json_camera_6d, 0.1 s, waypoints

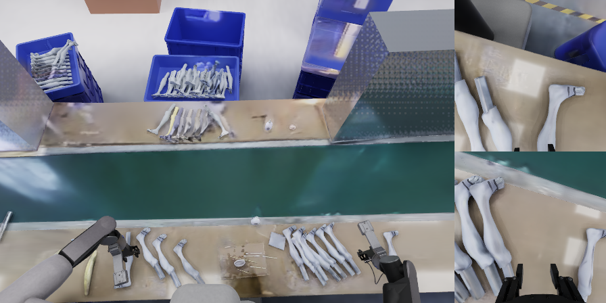R 573 408 1141, 15 13 98, 95 -31 -11, 38. L -402 441 1156, 5 63 78, -94 28 -17, 40. Camera 1309, 1 -49 -87
{"right": {"position": [0.573, 0.408, 1.141], "rotation": [-0.288, -0.942, 0.171, 0.945, -0.308, -0.108], "gripper": 0.038}, "left": {"position": [-0.402, 0.441, 1.156], "rotation": [0.323, 0.727, -0.606, -0.945, 0.283, -0.165], "gripper": 0.040}}

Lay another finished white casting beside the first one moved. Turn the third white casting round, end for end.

{"right": {"position": [0.508, 0.416, 1.137], "rotation": [-0.365, -0.920, 0.146, 0.926, -0.375, -0.044], "gripper": 0.038}, "left": {"position": [-0.390, 0.436, 1.159], "rotation": [0.403, 0.704, -0.584, -0.913, 0.355, -0.201], "gripper": 0.041}}
